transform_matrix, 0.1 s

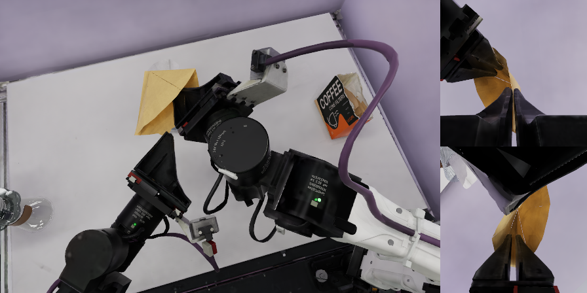R 363 0 399, 97 17 -16, 1 66 75, 5. L 306 38 356, 64 -76 8, 20 6 -98, 1. Camera 138 -3 781, 31 -8 -95, -25 -97 0
right matrix: -0.239 0.008 0.971 0.363 0.732 0.659 0.175 0.000 -0.638 0.752 -0.164 0.399; gripper: 0.005
left matrix: -0.742 0.202 0.639 0.306 -0.641 0.064 -0.765 0.038 -0.195 -0.977 0.082 0.356; gripper: 0.001

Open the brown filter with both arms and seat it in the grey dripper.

right matrix: -0.235 0.002 0.972 0.365 0.736 0.653 0.177 0.002 -0.635 0.757 -0.155 0.402; gripper: 0.004
left gripper: 0.000
